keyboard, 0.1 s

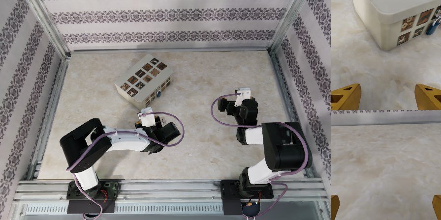R 287 867 542, -4 37 93, 100 3 3, 93. L -99 888 442, -26 52 82, 95 -4 32, 50. Camera 953, -2 87 49, 100 2 0

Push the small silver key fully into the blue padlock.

L> d7 f1 q1 x11
